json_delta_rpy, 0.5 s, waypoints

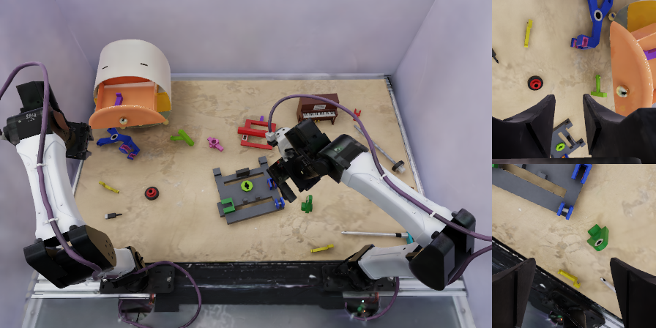R 212 -127 180, 30 27 -91, 65 -76 -1, 84. L 286 414 263, 39 29 -87, 92 -10 38, 32. Camera -162 13 966, 49 -1 -87, -1 -100 0

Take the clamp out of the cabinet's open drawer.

{"right": {"rotation": {"roll": 0.0, "pitch": 0.1, "yaw": -0.1}}, "left": {"position": {"x": 90.8, "y": -14.2, "z": 81.3}, "rotation": {"roll": 12.9, "pitch": -3.6, "yaw": -36.1}, "grip": 0.37}}
